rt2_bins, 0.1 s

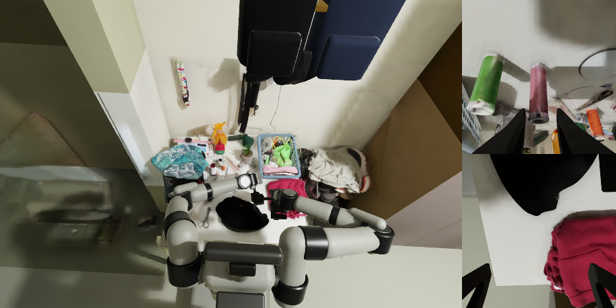R 301 -181 148, -1 0 -100, 100 -2 -1, 89. L 493 -65 64, 45 14 -88, -27 96 1, 28. Camera -140 40 1215, 57 -1 -82, 2 -100 3

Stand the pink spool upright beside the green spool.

0 128 128 128 128 128 128 2 128 128 128 129 127 127 192
